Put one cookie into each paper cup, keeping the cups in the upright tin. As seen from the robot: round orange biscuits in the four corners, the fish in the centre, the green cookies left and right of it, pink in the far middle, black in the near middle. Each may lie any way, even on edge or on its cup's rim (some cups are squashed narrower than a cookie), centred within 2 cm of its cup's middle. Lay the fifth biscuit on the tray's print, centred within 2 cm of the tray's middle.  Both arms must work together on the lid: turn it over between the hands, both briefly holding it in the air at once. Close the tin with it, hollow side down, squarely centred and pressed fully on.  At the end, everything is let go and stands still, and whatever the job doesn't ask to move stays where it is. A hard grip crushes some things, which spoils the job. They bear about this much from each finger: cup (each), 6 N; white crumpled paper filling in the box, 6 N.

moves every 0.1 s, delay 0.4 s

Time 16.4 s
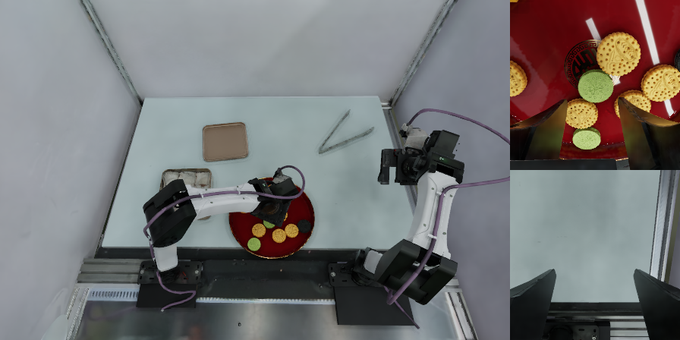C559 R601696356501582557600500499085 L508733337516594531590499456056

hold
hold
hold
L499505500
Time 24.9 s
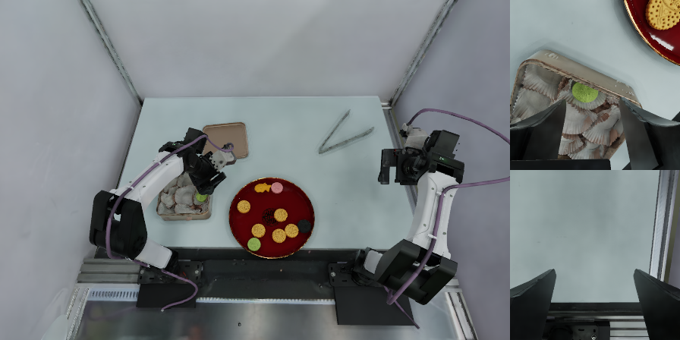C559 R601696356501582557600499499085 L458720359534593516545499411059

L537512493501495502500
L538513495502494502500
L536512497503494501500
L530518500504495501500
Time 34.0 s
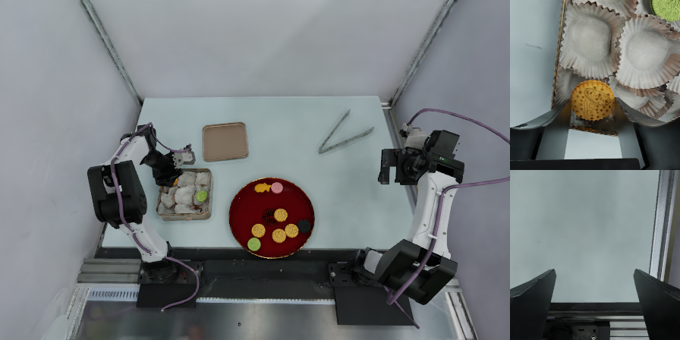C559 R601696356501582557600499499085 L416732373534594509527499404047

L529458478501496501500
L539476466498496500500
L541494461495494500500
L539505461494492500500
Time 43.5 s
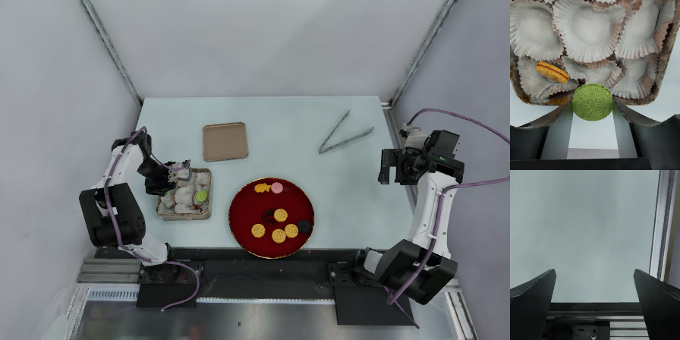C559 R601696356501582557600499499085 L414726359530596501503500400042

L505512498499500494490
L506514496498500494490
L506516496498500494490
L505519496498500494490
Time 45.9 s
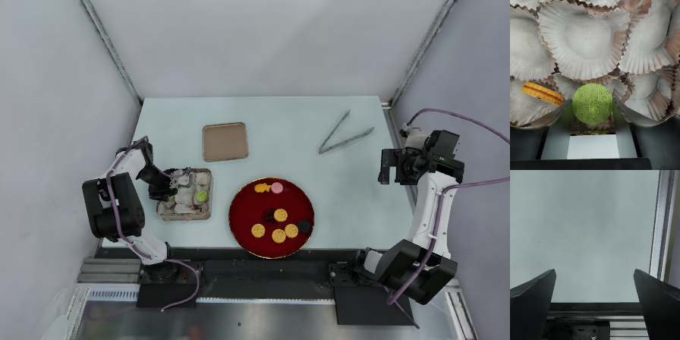C559 R601696356501582557600499499085 L415734358535594500501500400042

L499499501
L499499501
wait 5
L499499501500500500520
L499498501500500500520
L502477500500500500517
L504456499
L517451495500499500500
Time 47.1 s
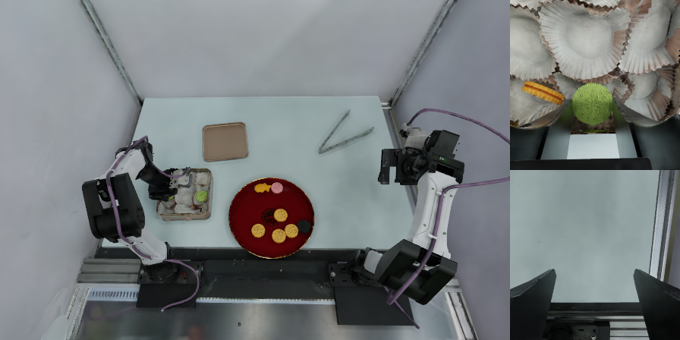C559 R601696356501582557600499499085 L415734358535594500501500400051

L529457486499498500500
L537475477495497499500
L542490474493496498500
L542502475493494498500
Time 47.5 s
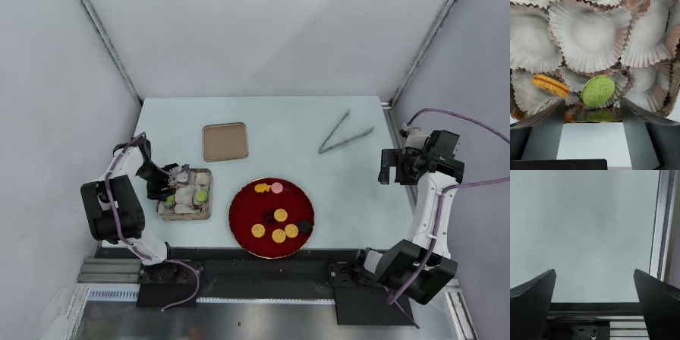C559 R601696356501582557600499499085 L415724361534594505501505400060

L543509476493493499500
L544510478495492499500
L544509483497490499500
L541509486499490499500
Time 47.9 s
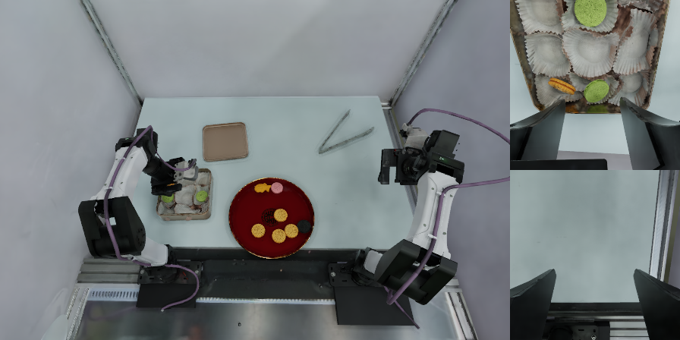C559 R601696356501582557600499499085 L426717356534594505501505400060

L541509487499489500500
L542509488499489500500
L541509489499489501500
L541509489500488501500
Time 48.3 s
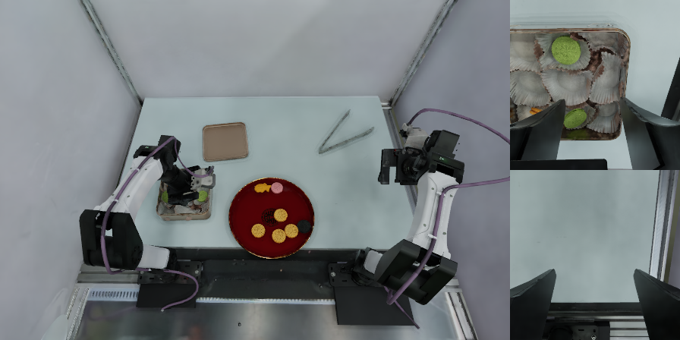C559 R601696356501582557600499499085 L441718348535594501504500400060

L541509490500488501500
L540509491501488501500
L541509491501488500500
L542510491501487500500
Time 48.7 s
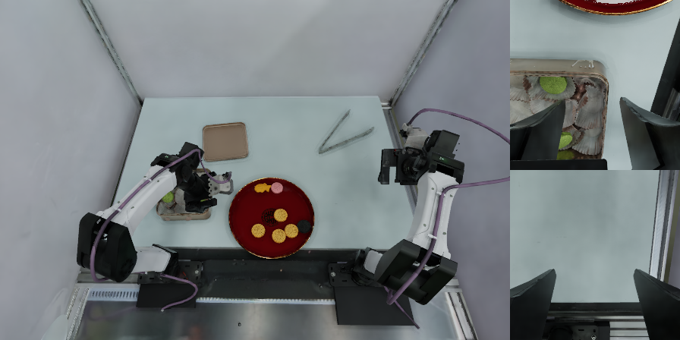C559 R601696356501582557600499499085 L455720341535594502508499400060

L542511491501488501500
L543512491500488501500
L545512492501488501500
L546509495502489500500
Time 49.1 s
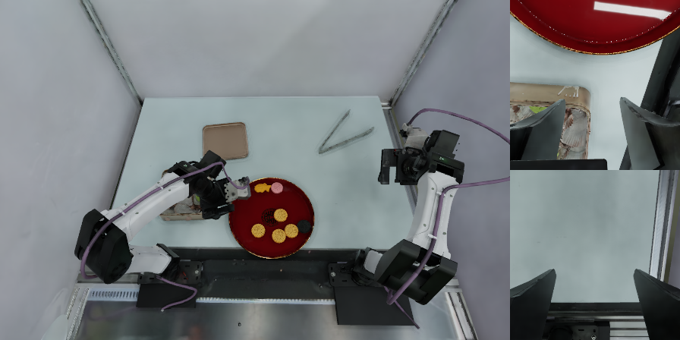C559 R601696356501582557600499499085 L467720337535593504513499401060

L549507497503489499500
L552507498504490497500
L551508497504490497500
L543518498504491497500
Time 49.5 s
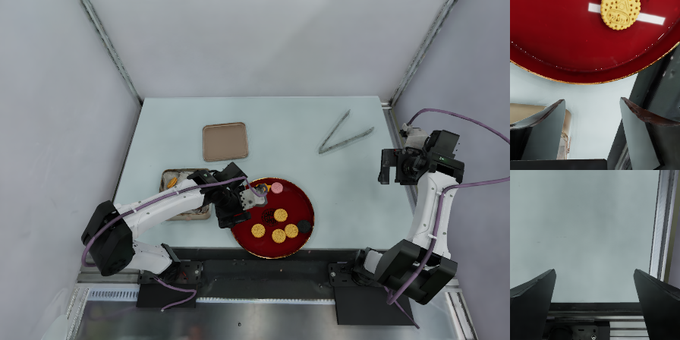C559 R601696356501582557600499499085 L478724330532595503519497402060

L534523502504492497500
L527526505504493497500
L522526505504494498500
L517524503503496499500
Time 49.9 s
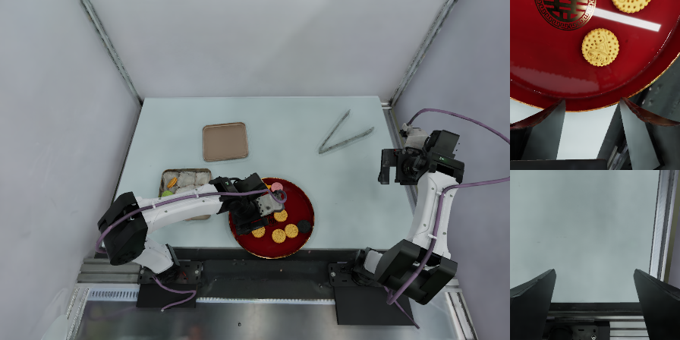C559 R601696356501582557600499499085 L490727326531595505524497403060

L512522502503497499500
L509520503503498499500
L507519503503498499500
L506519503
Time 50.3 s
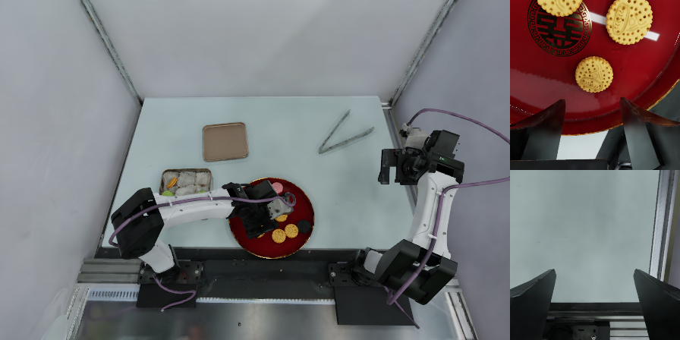C559 R601696356501582557600499499085 L496732326532594507528498404060

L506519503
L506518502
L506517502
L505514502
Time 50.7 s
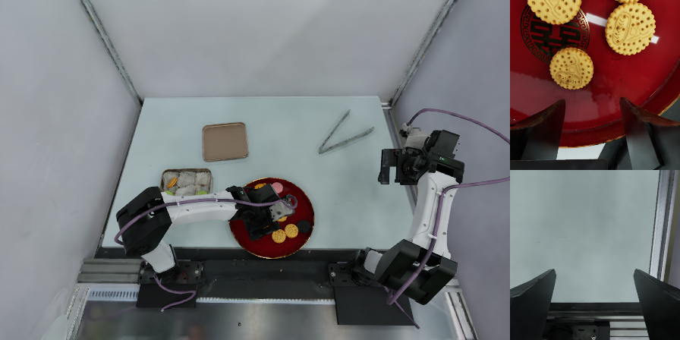C559 R601696356501582557600499499085 L497736326533594508529498404060

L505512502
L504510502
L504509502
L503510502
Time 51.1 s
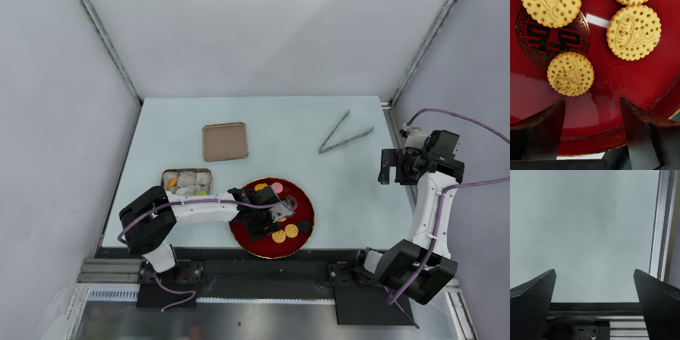C559 R601696356501582557600499499085 L497739326533594508530498404060

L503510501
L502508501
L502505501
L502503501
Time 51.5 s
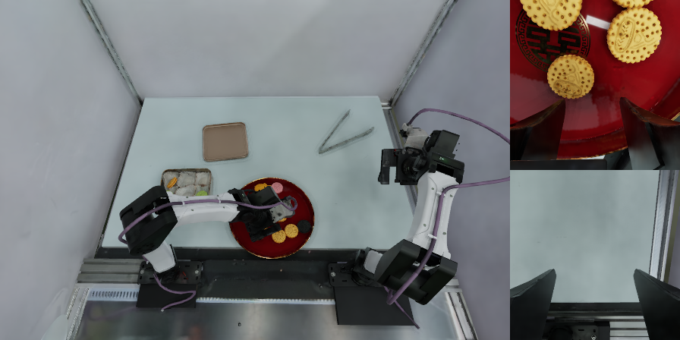C559 R601696356501582557600499499085 L497739327534594509530498404060

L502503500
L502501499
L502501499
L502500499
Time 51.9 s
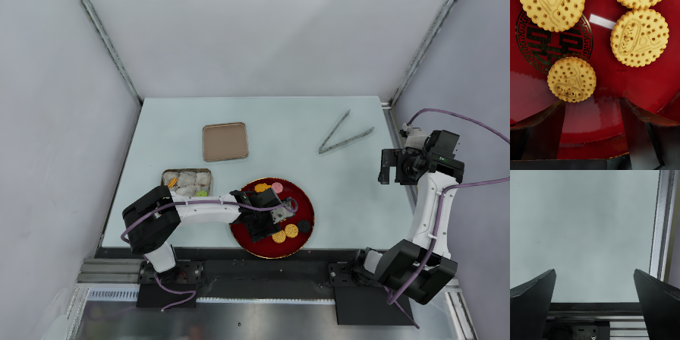C559 R601696356501582557600499499085 L497741327532594511531501405060

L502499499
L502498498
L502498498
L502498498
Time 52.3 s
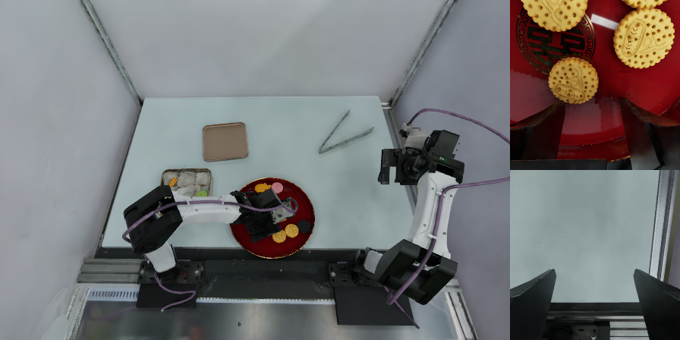C559 R601696356501582557600499499085 L497742328532594512531501405060

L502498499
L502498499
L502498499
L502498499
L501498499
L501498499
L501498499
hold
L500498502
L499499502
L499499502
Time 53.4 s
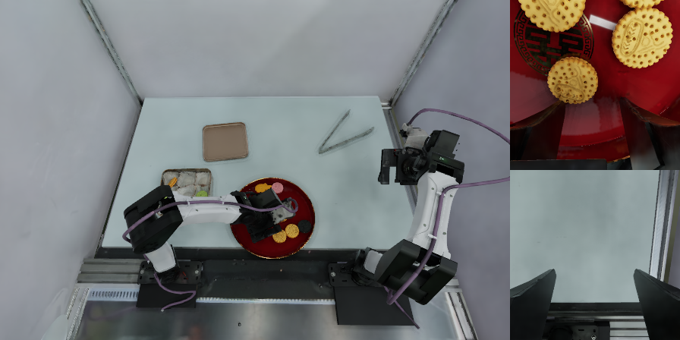C559 R601696356501582557600499499085 L498741327533594510530499405060

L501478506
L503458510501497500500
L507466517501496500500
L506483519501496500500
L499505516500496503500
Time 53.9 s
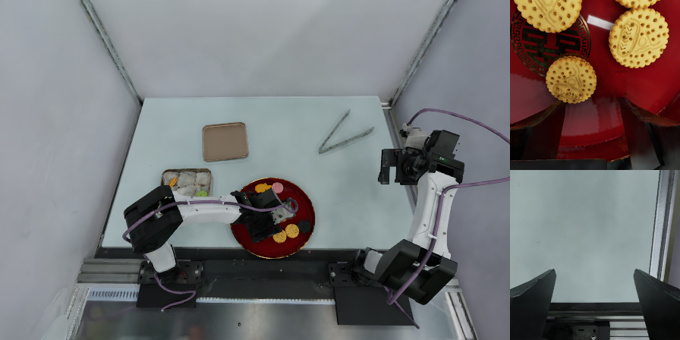C559 R601696356501582557600499499085 L498741327533594509530499405060

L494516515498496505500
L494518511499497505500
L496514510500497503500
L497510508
